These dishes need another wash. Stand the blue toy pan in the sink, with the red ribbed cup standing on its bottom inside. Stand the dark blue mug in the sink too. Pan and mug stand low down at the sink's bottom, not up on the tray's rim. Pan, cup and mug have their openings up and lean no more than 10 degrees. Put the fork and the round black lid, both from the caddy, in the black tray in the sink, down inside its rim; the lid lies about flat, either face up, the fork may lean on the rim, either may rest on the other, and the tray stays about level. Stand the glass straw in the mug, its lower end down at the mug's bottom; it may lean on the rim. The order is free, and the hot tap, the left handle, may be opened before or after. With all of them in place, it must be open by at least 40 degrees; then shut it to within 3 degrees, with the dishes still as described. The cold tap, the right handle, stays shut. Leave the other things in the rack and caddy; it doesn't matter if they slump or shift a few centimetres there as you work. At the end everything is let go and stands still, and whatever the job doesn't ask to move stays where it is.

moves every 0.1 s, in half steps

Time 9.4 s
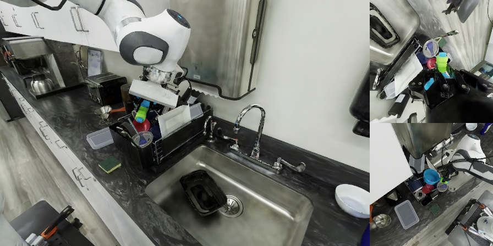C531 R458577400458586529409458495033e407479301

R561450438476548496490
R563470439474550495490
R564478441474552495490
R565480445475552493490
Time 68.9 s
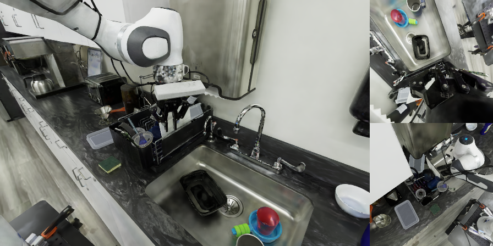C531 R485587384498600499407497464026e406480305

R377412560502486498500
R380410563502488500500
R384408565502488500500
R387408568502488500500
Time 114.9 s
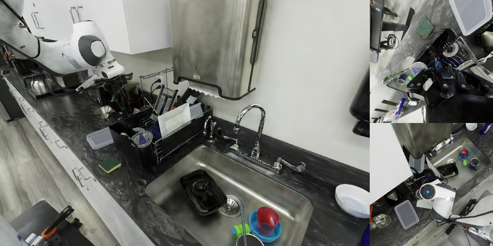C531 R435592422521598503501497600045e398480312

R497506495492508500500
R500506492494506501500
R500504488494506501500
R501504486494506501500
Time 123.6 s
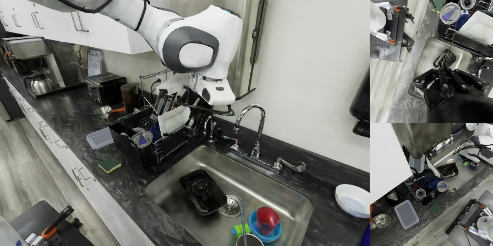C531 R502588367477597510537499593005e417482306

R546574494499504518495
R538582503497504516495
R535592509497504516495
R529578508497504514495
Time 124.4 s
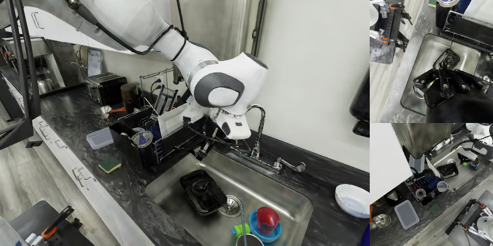C531 R509609368465593513539502592005e435492314

R533592510498504510495
R535596511498504510495
R536602513500504510495
R531588510499504508495
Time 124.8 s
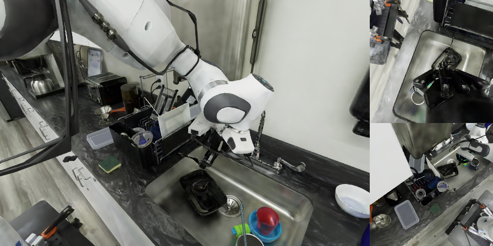C531 R512620370461591514540503592005e443498317

R531592510499504508495
R530596512498504510495
R534604515500504510495
R528590511498504510495
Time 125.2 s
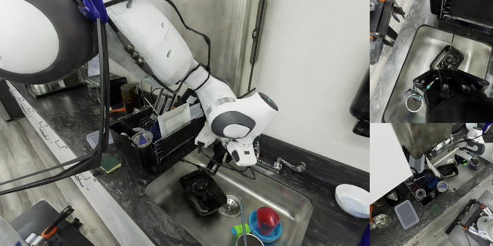C531 R515630372459590515541503591005e450505320

R531596510498504510495
R530598512498504510495
R530602514500504512495
R524590511500504510495
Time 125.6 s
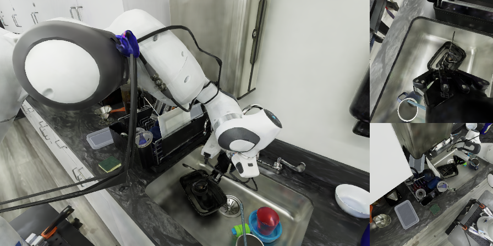C531 R519643374455588517542504591005e457516322

R523584508498504510495
R517574507498504510495
R515564507498502510495
R511556506498502512495
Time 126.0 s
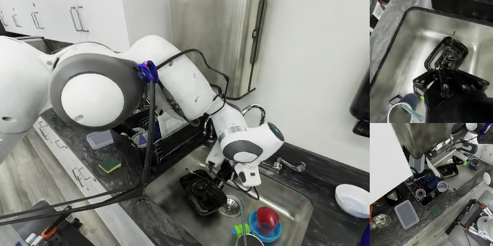C531 R522652375454587518543504590005e462524324

R507548503498502510495
R506542503498502510495
R504538501498502510495
R500536500498502510495
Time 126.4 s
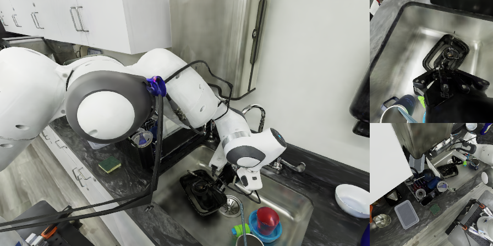C531 R524656376452586519543504590005e464529324

R500536500497502507495
R498536500497502507495
R496530499497502507495
R494524499497502507495
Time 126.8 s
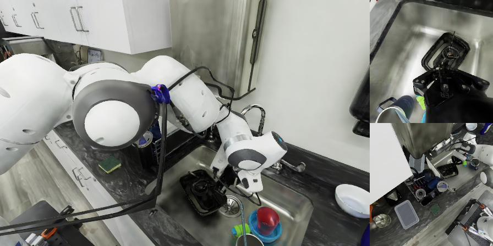C531 R524658376452585519543504590005e465532325

R494520497497502507495
R493516497497502507495
R493516497497502507495
R493516497497502506495
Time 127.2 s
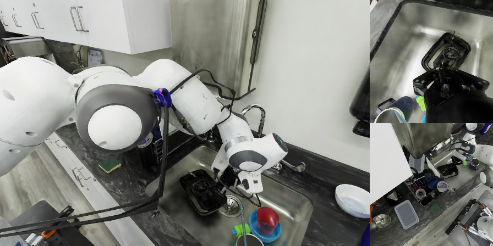C531 R524659376450585519543505590005e466534325

R496512497
R498506498
hold
hold
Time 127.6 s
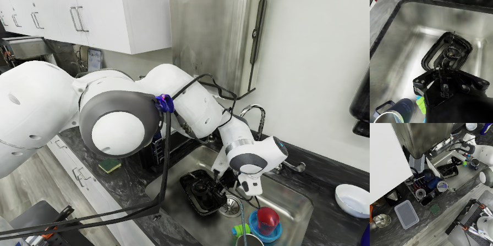C531 R524661376449584520544506590005e467536325

R500496498
R498498498
R499498496
R497500495
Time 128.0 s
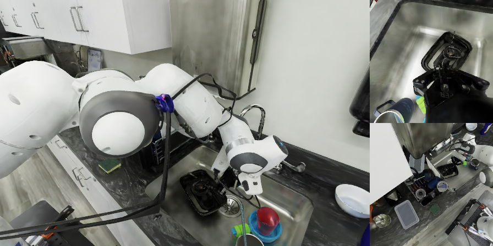C531 R524661376449584519544506590005e467536325

R498498498
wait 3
R496522499
R494542499500496500495
R494554499
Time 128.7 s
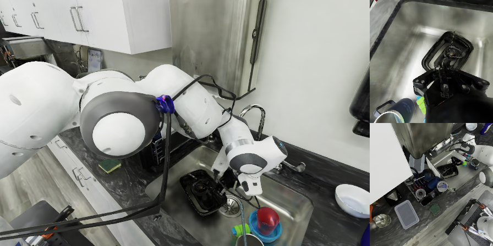C531 R523662376449584518543507590005e467536325

R496562501
R503560505
R511554506503494494495
R515546509503494494495
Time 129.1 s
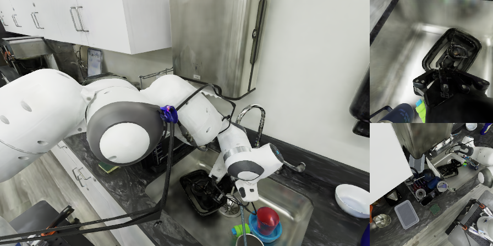C531 R521669375447583517543509590005e468541325

R515538509503494494495
R515534509503494494495
R513534509503496494495
R513532507503496494495
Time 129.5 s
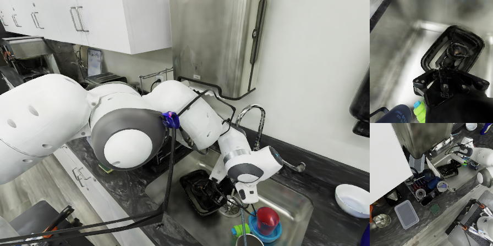C531 R521672375447583517542509590005e469544326

R513532507503496494495
R513530507503496494495
R513526507503496494495
R513522507503496494495
